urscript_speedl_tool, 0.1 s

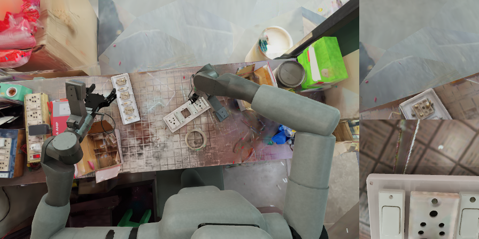R 84 897 182, -6 100 -4, -81 -7 -58, 3. L -271 732 183, 17 58 80, 98 0 -21, 70. Camera 927, 1 100 10, 100 -1 0

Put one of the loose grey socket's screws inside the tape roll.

speedl(in_tool([-0.002, -0.006, -0.093, 0.00, 0.00, 0.00]), a=5) # right
rq_move(255) # right
speedl(in_tool([0.000, 0.000, 0.000, 0.00, 0.00, 0.00]), a=5) # left
rq_move(0) # left
